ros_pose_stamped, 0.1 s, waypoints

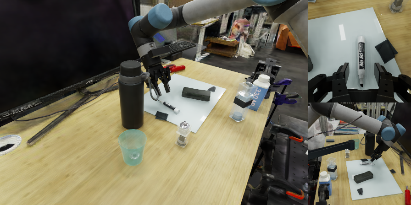R 630 5 69, -58 15 -80, 25 97 0, 42. Camera 303 581 450, 45 -70 -56, -83 -56 4
pose: {position: {x: 0.6300, y: 0.0052, z: 0.0693}, orientation: {x: -0.120, y: -0.942, z: -0.040, w: 0.310}}
gripper: {position: 0.0418}

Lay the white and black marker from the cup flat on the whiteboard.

pose: {position: {x: 0.6324, y: 0.0049, z: 0.0790}, orientation: {x: -0.120, y: -0.944, z: -0.040, w: 0.305}}
gripper: {position: 0.0422}
